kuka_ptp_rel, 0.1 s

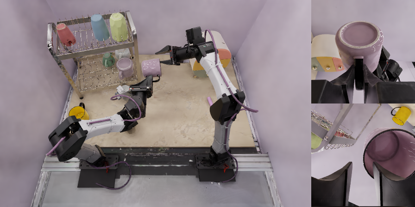R joints 19 117 128 -57 -44 103, 425 -8 340, 25 81 -52, -81 -12 -57, 36. L joints -53 82 41 47 -50 -91, 338 39 293, 100 -4 6, -6 12 99, 13. Camera -169 15 954, 49 -1 -87, 0 -100 1

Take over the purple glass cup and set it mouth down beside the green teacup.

R: PTP_REL {A1 -1.24, A2 -0.30, A3 -0.29, A4 -0.61, A5 -1.03, A6 -2.43}
L: PTP_REL {A1 2.79, A2 -3.92, A3 -2.46, A4 -3.55, A5 2.67, A6 4.71}
L: GRIP(0.0)
